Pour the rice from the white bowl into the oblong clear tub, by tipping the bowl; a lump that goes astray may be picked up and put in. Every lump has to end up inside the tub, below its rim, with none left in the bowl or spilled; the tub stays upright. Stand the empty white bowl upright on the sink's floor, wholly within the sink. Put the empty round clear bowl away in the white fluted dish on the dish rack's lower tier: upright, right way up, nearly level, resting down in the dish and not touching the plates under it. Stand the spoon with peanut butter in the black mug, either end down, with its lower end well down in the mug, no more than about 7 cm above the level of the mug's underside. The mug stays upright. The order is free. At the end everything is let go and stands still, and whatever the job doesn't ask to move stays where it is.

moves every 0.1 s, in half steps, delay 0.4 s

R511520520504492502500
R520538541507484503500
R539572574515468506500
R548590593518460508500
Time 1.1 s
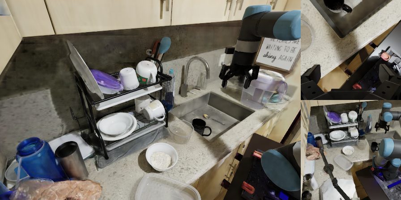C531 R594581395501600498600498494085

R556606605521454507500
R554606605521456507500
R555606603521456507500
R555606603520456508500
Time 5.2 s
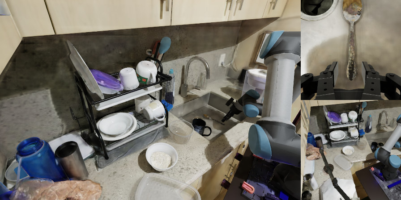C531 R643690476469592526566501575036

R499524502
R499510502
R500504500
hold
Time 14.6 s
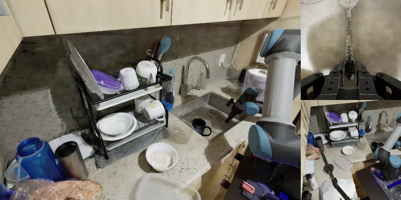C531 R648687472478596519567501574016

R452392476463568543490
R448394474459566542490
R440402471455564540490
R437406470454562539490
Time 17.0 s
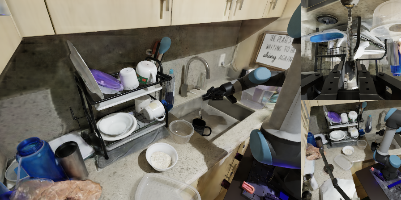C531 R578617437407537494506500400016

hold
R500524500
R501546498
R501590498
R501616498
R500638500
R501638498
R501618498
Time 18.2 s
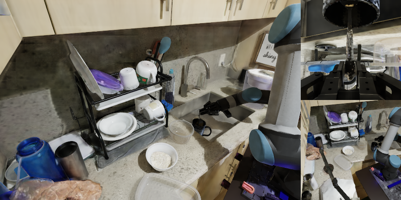C531 R579649437407537494506500400016

R502508501
hold
hold
R502500501502500501526
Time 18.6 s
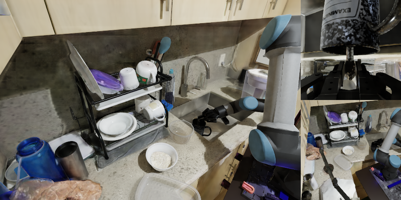C531 R579658437407536494506500400016

R502500501502500501526
R502500501500500500526
R500500500500500500517
R500500500500500500505
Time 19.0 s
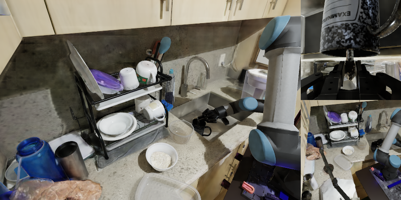C531 R579658437407536494506500400016

hold
hold
hold
R509472499
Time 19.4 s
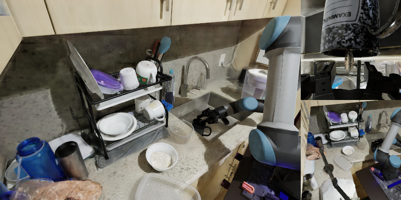C531 R579658437407536494506500400042

R516446498
R509416489493516495500
R494406478489530491500
R475418466485540489500
R465438464486538492500
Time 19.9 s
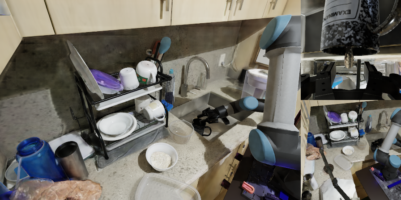C531 R580654437407536494506500400042

R456462460485534494500
R455470462487530495500
R453480461491526496500
R453484461491526496500
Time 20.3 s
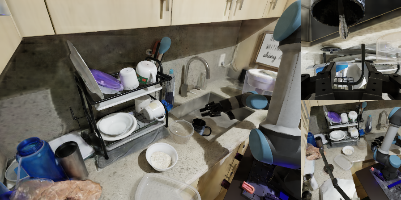C531 R578641433409541508488493401042

R450490460490526498500
R450494460490526498500
R444504457489528500500
R438508455489532500500
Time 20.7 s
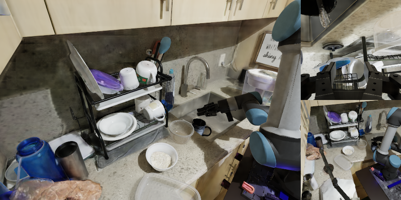C531 R570636426413545522469487406042

R444514462490530503500
R454514470493524501500
R476510486496512500500
R490504494
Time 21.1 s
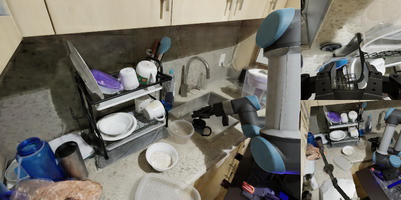C531 R560635419419548534453482414042

hold
hold
hold
hold
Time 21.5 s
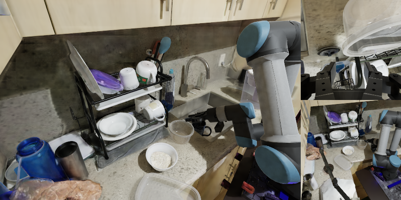C531 R553637414424549543442478422042

R493510501
R486522503
R480538507
R478546511
R483542510
R488532508
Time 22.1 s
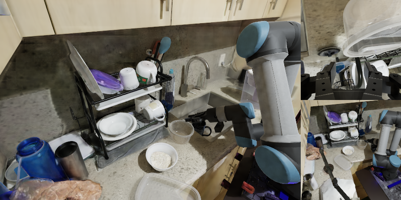C531 R552639414424549543442478422042

R495516502500500500460
R497508501500500500460
R498500499500500500460
R500500500500500500475
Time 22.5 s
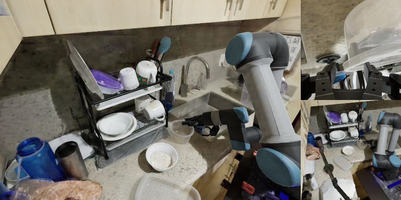C531 R549646416424549543442478422042

R500500500500500500487
R499500502500500500487
R500500500500500500487
hold
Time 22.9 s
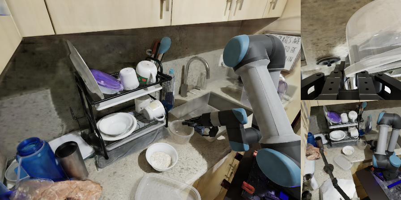C531 R549647416424549543442478422014

hold
R498470499
R496442498
R480398481500514500490
R463378463500526500490
R432384435499538502490
R411408422499538502490
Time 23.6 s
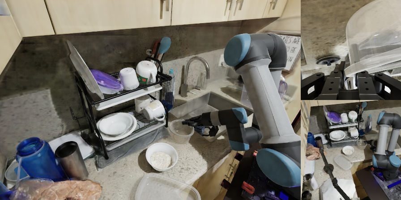C531 R549642416424549542442478422014

R389438413499538502490
R382450414500534500490
R372466417500530500490
R369472420500528500490
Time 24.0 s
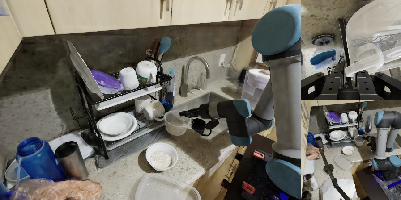C531 R538623407434549556428477435013

R364482431499530502490
R362488437497532501490
R383496458498528499490
R406500476500524500490
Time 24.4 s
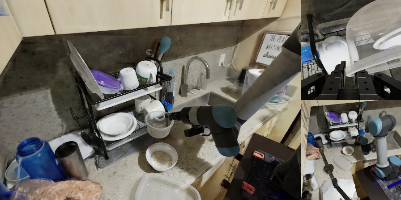C531 R518616393445550568417477449013

R450504495500514500490
R477502497500506500490
hold
hold
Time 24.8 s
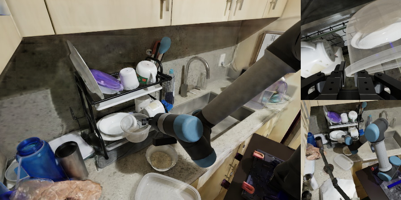C531 R494614383460550577408477467013

hold
R488500514
R475500529
R451502556
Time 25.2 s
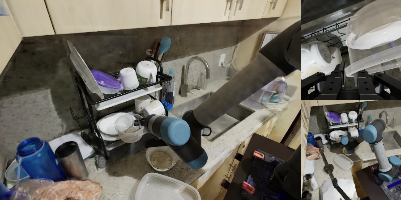C531 R491615383462550578407477470013

R437502574499500497490
R428504585
R430506586498500495490
R435516579
R439524574
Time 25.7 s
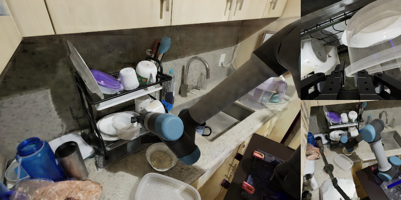C531 R483615391462550578407477470013

R452540558
R463552548
R479554530
R485548520
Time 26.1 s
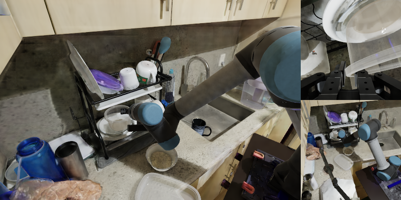C531 R471616406463552577407479470013

R494534510
R498524506
R501512503
R499506502
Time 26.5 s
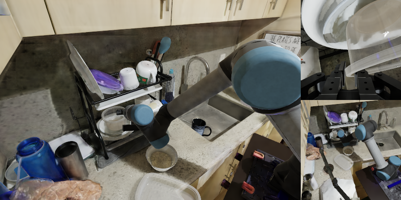C531 R466624412463552577407479470013

R499504502
R499504502
R502504501
R502504501
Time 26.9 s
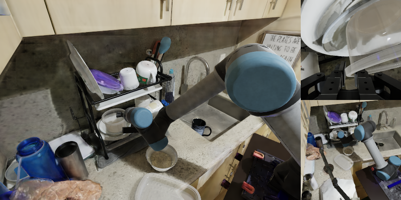C531 R465627413463552577407479470013

hold
R500502500501500498523
R500500500501500498523
R500500500501500498523
R500500500500500500513
hold
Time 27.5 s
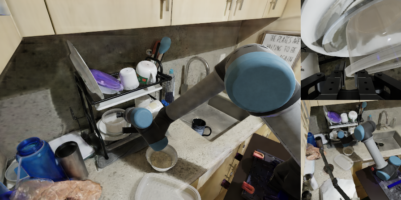C531 R465628413463552577407479470013

hold
hold
R505488489
R509478478
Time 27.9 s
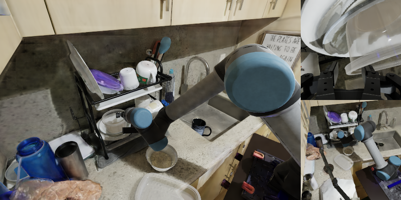C531 R465628413464552577407480470035

R518456457
R522442446
R541442417487496499507
R557454398473490497507
R586470391460486497507
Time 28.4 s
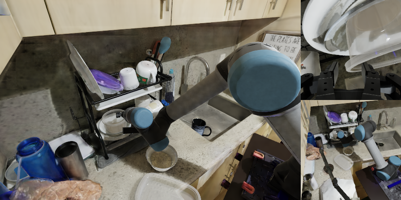C531 R466626410464552577407480470035

R603480397458486498500
R620494413458486496500
R626502424458486496500
R634512438458486496500
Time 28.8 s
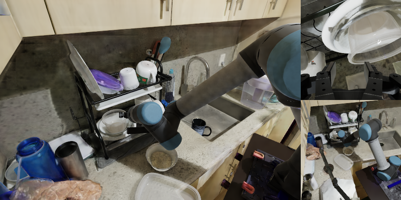C531 R477617393461563567408478468042

R638518444457488495500
R638532455455486494500
R635542461455486494500
R621564468449484492500
